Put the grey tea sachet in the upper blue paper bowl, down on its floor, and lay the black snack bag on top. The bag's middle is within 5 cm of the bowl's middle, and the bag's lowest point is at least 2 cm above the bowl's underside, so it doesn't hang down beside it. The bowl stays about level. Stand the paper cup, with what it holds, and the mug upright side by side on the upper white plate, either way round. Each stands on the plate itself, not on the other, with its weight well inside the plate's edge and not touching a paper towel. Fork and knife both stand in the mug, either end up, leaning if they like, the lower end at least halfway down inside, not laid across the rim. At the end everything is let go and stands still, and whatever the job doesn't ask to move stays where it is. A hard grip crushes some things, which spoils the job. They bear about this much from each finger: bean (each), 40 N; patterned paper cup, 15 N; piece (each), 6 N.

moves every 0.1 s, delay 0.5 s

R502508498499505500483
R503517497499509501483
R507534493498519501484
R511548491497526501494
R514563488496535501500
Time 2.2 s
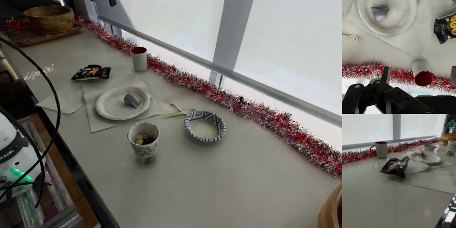C542 R447533415508598517416497554088e369466308

R516573485495541502500
R518579484495544502500
R519581483495545503500
R519581483496546503500
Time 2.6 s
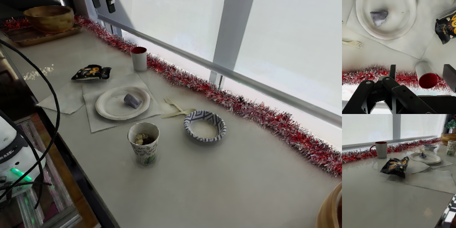C542 R448538414507599515422496563071e369466309

R519580483496546504500
R518576484497544504500
R517573486498543504500
R515564489499537503500
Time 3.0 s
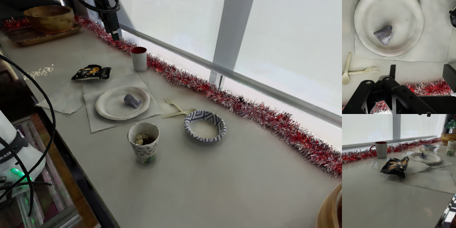C542 R452562410507600507458497591071e372465318

R513555491499532502500
R510541493499525501500
R508530495499519501500
R505517497499512500500
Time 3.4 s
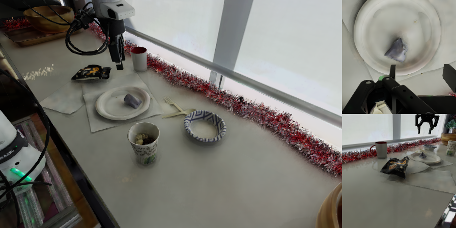C542 R456583405503600502497498600071e380463327

R504507499500507499500
R503501500500503498500
R503499501
R502498500
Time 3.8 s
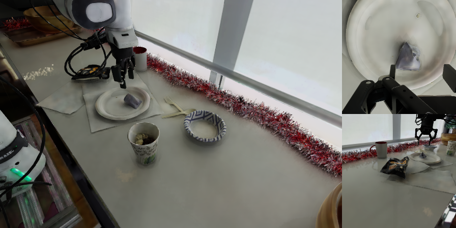C542 R459600402499600501528500596071e391464335

R502499500
R502499499
R501499499
hold
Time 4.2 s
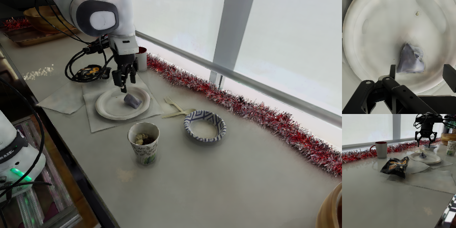C542 R460603402498600501535500594071e394464337

hold
hold
R499508499
R499517498
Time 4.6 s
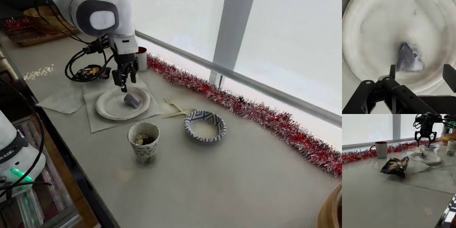C542 R460603402500600500536500593071e394464337

R498530498
R498540499499501501500
R498541500
R499538501
